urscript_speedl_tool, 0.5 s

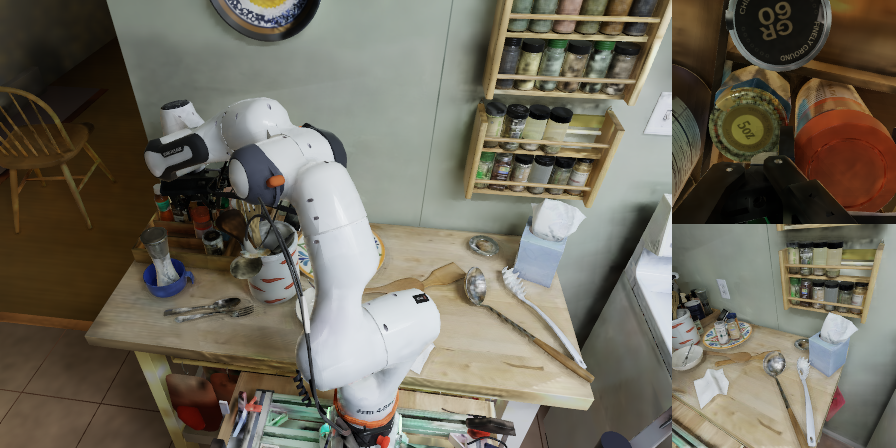R -384 868 1065, 0 100 -1, -100 0 -7, 56. Camera 979, 0 64 77, 100 0 0

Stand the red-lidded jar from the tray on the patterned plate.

speedl(in_tool([0.000, 0.000, 0.000, -0.01, 0.00, 0.00]), a=5)
rq_move(209)
